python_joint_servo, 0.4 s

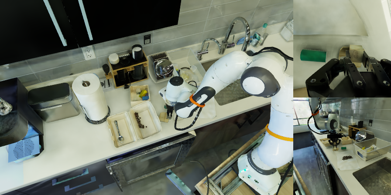R joints -2 29 16 -129 -17 158 -20, 511 157 48, 0 3 -100, -74 67 2, 31. Camera 74 634 1188, 46 -32 -83, -58 -82 0
arm.servo_j([-0.032, 0.501, 0.282, -2.258, -0.305, 2.750, -0.341])
arm.gripper.move(0.031)

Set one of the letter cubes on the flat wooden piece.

arm.servo_j([0.011, 0.557, 0.264, -2.183, -0.335, 2.753, -0.329])
arm.gripper.move(0.000)
